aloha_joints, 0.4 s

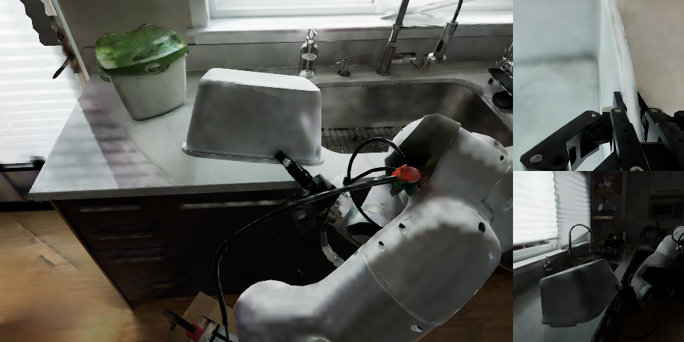R joints -34 39 28 -132 79 65 -123, 410 219 150, -9 78 62, -72 -48 50, 13. Camera -118 -4 705, 60 33 -73, 48 -88 0
[-0.602, 0.689, 0.490, -2.298, 1.380, 1.140, -2.148, 0.15]

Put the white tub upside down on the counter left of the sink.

[-0.555, 0.929, 0.419, -2.177, 1.231, 1.135, -2.295, 0.00]
